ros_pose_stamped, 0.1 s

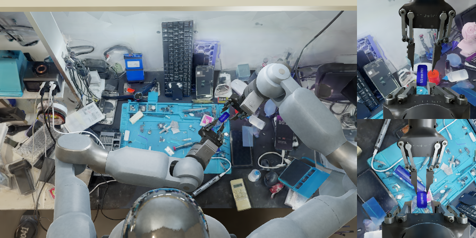R 478 -207 172, 4 31 -95, 60 75 27, 38. L 463 -184 146, 77 -43 -46, -58 -78 -24, 22. Camera 14 -15 1269, 38 -1 -93, -1 -100 1
right_pose: {position: {x: 0.4777, y: -0.2070, z: 0.1715}, orientation: {x: -0.314, y: -0.936, z: -0.157, w: 0.032}}
right_gripper: {position: 0.0380}
left_pose: {position: {x: 0.4628, y: -0.1842, z: 0.1464}, orientation: {x: 0.789, y: -0.329, z: 0.516, w: 0.060}}
left_gripper: {position: 0.0220}

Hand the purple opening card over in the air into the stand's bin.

right_pose: {position: {x: 0.4793, y: -0.2047, z: 0.1636}, orientation: {x: -0.312, y: -0.936, z: -0.156, w: 0.032}}
right_gripper: {position: 0.0366}
left_pose: {position: {x: 0.4629, y: -0.1841, z: 0.1465}, orientation: {x: 0.789, y: -0.329, z: 0.515, w: 0.060}}
left_gripper: {position: 0.0107}
